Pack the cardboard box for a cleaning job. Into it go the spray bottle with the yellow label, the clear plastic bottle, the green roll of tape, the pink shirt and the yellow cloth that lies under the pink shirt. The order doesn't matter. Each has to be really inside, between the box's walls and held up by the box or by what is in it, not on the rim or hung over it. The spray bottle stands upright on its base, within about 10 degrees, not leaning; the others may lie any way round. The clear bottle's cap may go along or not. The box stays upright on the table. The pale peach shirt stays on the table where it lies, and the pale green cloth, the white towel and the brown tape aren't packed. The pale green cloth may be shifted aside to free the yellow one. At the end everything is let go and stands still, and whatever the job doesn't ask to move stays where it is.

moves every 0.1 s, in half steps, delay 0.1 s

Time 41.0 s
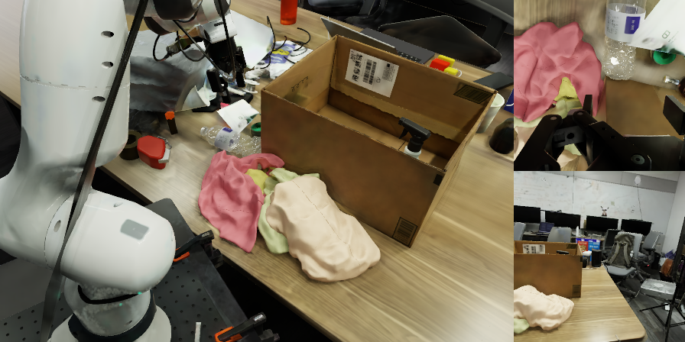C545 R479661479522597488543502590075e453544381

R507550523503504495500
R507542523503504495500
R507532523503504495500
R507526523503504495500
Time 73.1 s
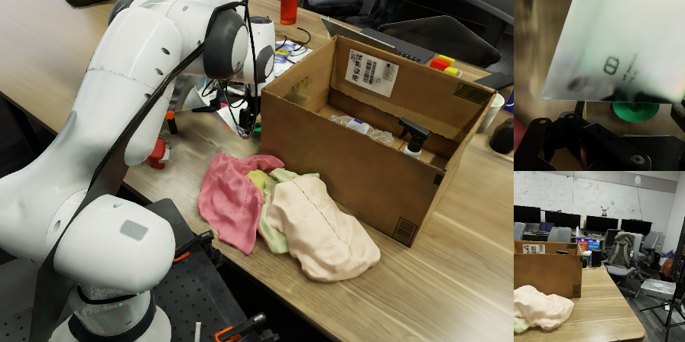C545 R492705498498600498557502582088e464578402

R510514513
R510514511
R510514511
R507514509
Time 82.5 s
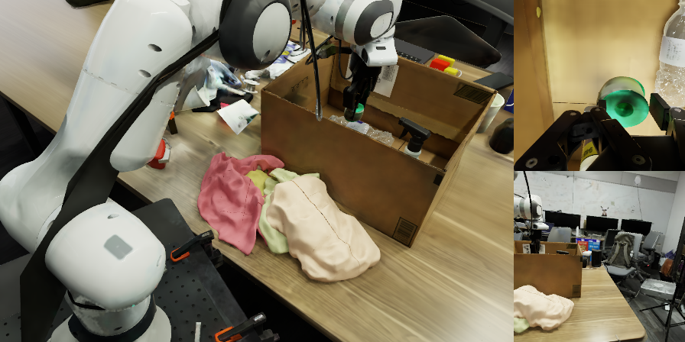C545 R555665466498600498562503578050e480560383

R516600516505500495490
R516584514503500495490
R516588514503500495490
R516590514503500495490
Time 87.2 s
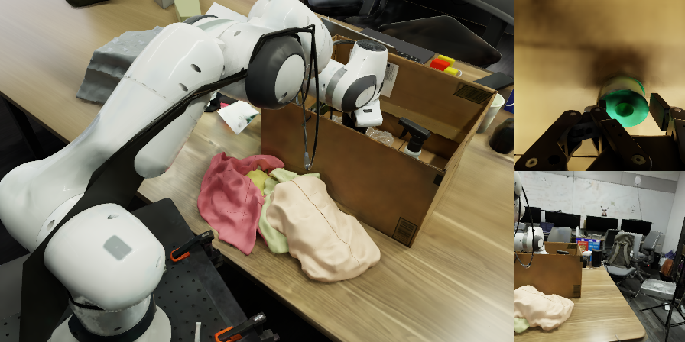C545 R558705468500600500562500579050e486582391

R498496498500500500524
R500498500500500500524
R500500500500500500517
R500502500500500500508
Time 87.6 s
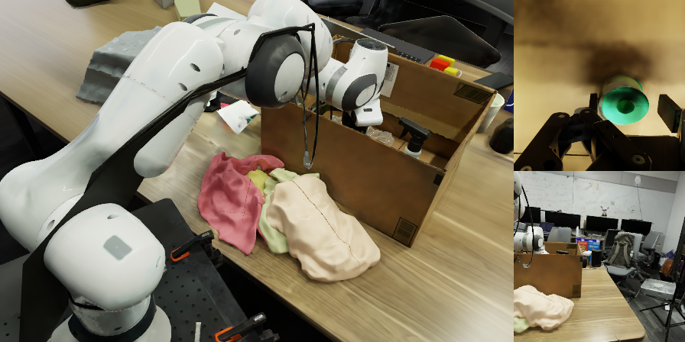C545 R557704467500600500562500579070e486581391

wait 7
R502468500
R502436500
R500392500
R499358496
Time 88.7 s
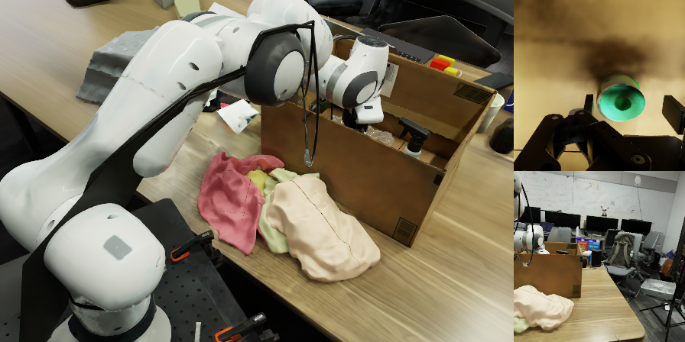C545 R558701468500600501562499579074e485579390

R497340492498496500500
R496336486498492500500
R496340484496488499500
R497346482496486499500
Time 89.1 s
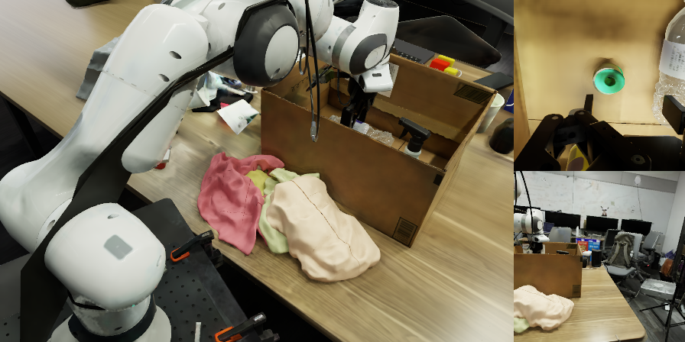C545 R558678470499600502560499580074e482568387

R499350482495484497500
R502352484495482497500
R499354482495482495500
R495352481495482495500
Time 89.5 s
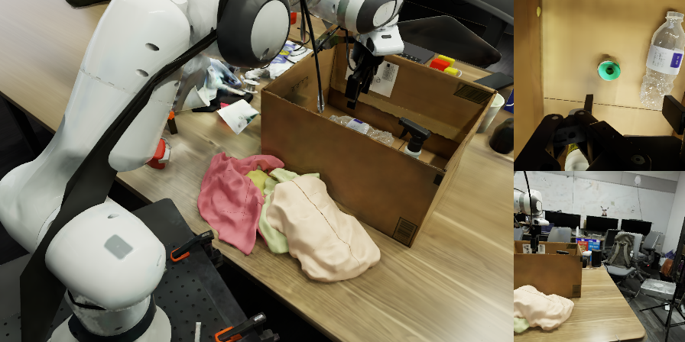C545 R556654469498600502554500584074e479558382

R469368470495482495500
R444382460495482495500
R426420452495484495500
R415454444495486495500
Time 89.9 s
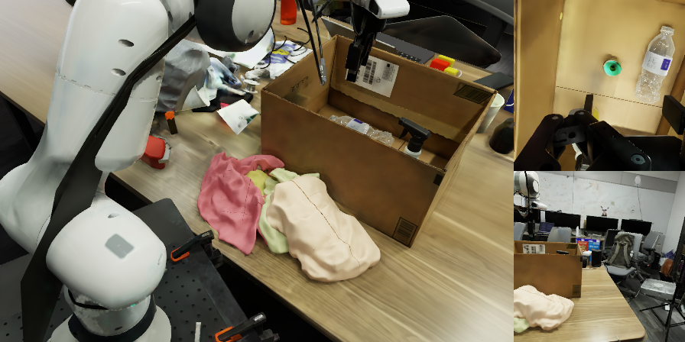C545 R550634466497600502546500589074e473549376

R412478438495488495500
R438492451497490492500
R443498454499490492500
R439500456501490492500
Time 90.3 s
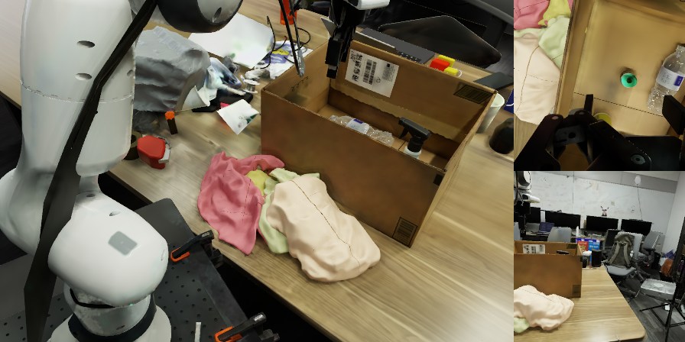C545 R537630460496600500540502591074e465540368

R430500454501490492500
R448498465502492490500
R446494463502492490500
R444492462502490490500
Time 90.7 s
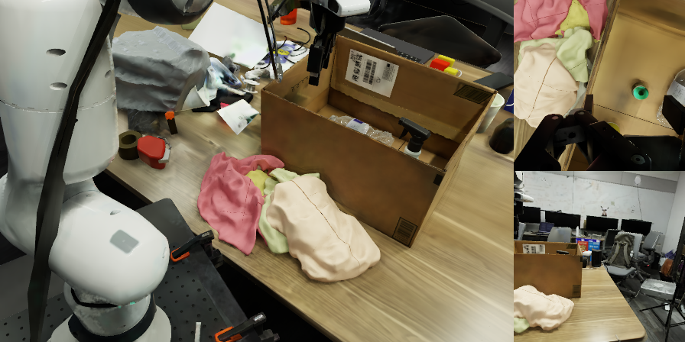C545 R526631454496600499536502593074e460534361

R433494457502490490500
R453492469502492490500
R449490467502492490500
R447490467502492490500
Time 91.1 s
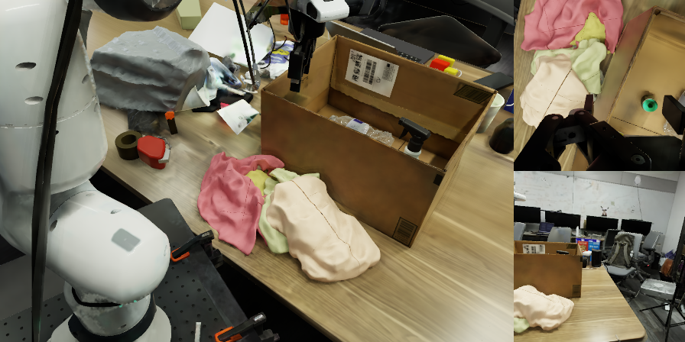C545 R515631449496600499531503595074e454530354

R438492463502492490500
R456490474504494489500
R452488473504494489500
R449488471504494489500
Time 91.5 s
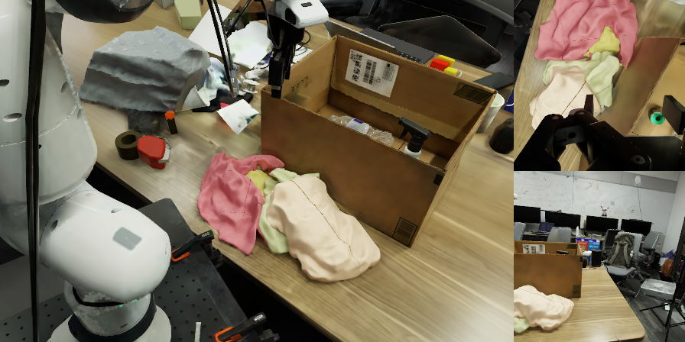C545 R505631444495600498526503596074e449527347

R438488467504492489500
R456488476504494489500
R454492476504494489500
R452498475504494489500
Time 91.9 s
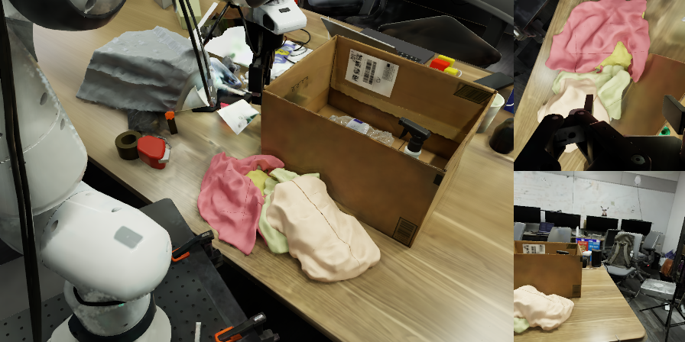C545 R494631438495600498521503598074e444526339

R441504472504494489500
R459500482506496489500
R466518487506498489500
R472536490506502489500
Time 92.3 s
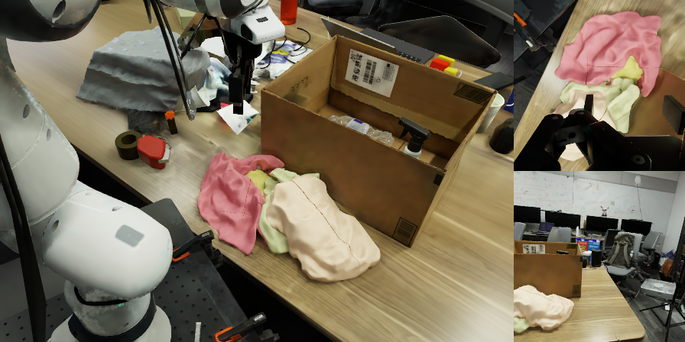C545 R484634433496600497516503599074e440525333

R471554492507502491500
R482570499505502491500
R493578507505504491500
R504580514505504491500
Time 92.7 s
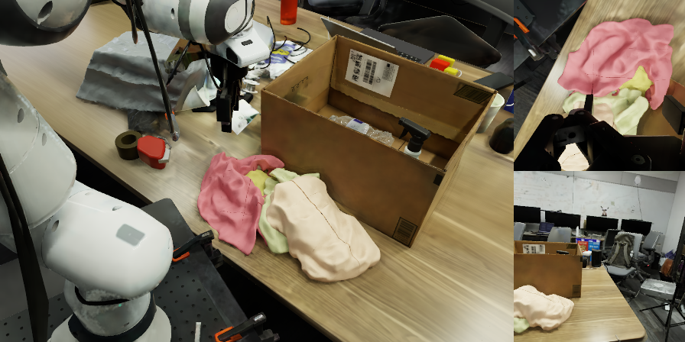C545 R478644429497600498515503599074e439525332

R511560523505506493500
R514556526505504493500
R519548530505504493500
R519546532505504493500
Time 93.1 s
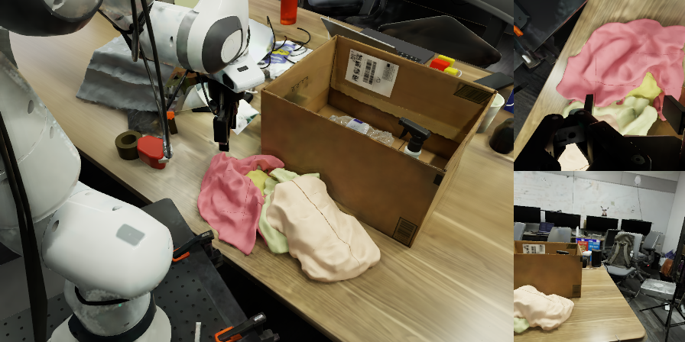C545 R477654427497600498515502599074e441525336

R519540532503504493500
R519534532503504493500
R519522532503504493500
R521516531505504493500
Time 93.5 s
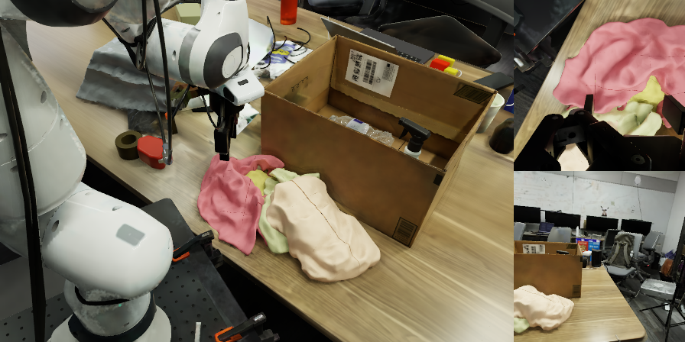C545 R477661427497600498515502599074e443526340

R521514529505504493500
R521514529505504491500
R518514528503504493500
R521516529503504493500
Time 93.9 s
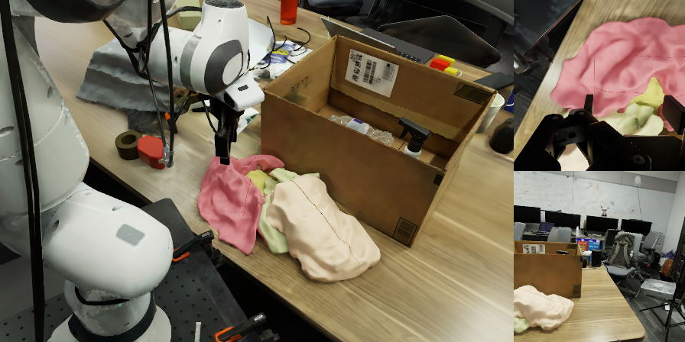C545 R477664427497600498515502599074e444526343

R521512529503504493500
R521506529505504493500
R521500529505504493500
R521496529505504493500
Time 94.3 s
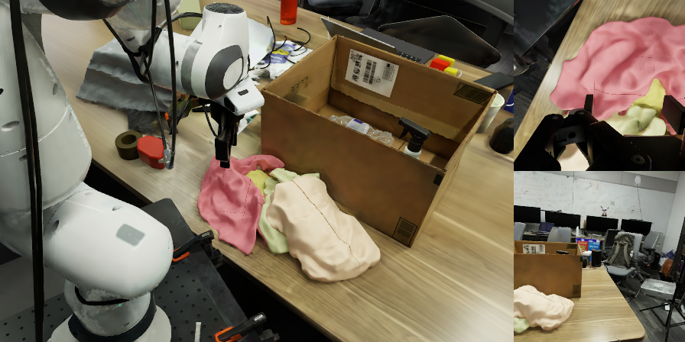C545 R476666427497600498515502599074e445526344

R521496529505504493500
R521494529505504493500
R518496524503502493500
R513498520
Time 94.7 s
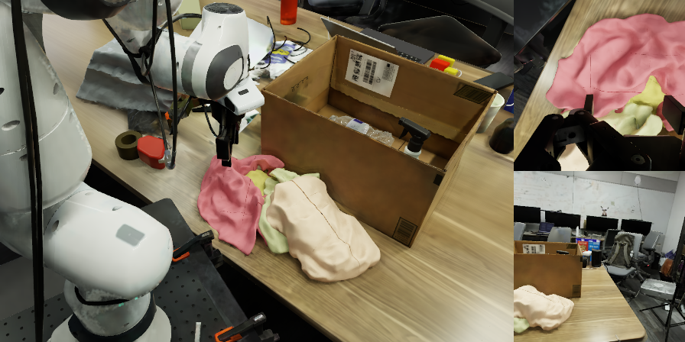C545 R478666429499600500516500599074e445526345

R508498515
R503500510
R503500504
hold
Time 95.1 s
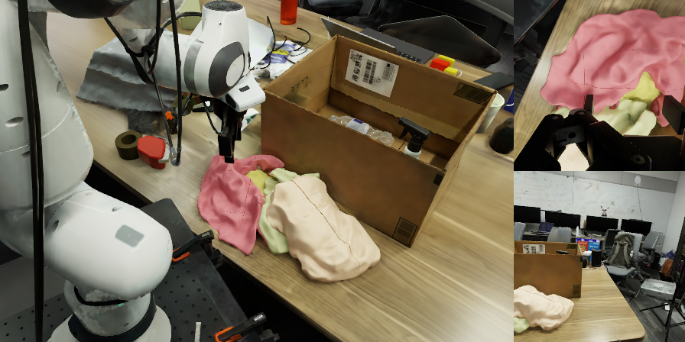C545 R479666431500600500517499599074e445527346

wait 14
R497528496
R497558496
R498558498
R501580504
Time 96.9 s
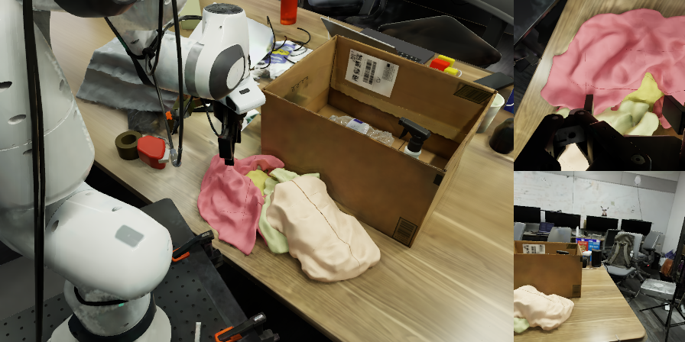C545 R479668430500600500516500599074e446527348

R503592508502504500500
R503594508
R505602507
R505600507
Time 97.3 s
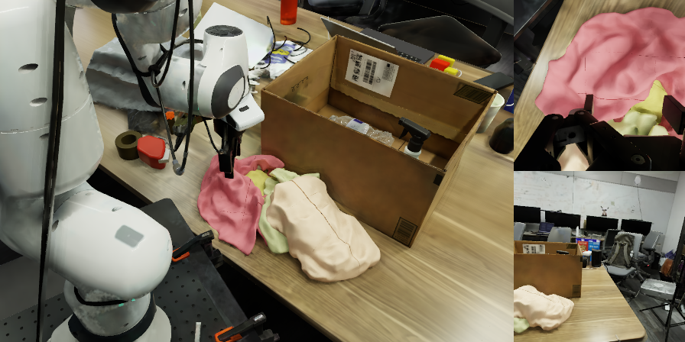C545 R478679430500600499516501599074e450530356

R507580507
R509570509
R512562512
R512556514
